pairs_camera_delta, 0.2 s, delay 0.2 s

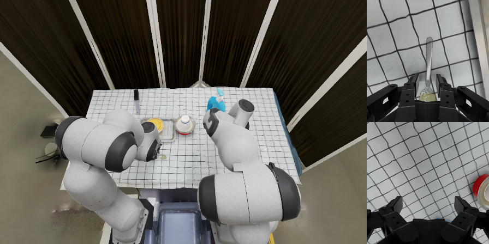R 210 79 1063, -14 45 88, -88 -46 10, 85. L -163 195 1160, 1 52 85, 32 -81 49, 29. Camera 1114, 0 -52 -85

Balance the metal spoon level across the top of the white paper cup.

R: position x=+0 y=+0 z=+0 rotation rx=-0.1 ry=+0.0 rz=+0.0 grip=+1 | L: position x=-2 y=-2 z=+1 grip=-29
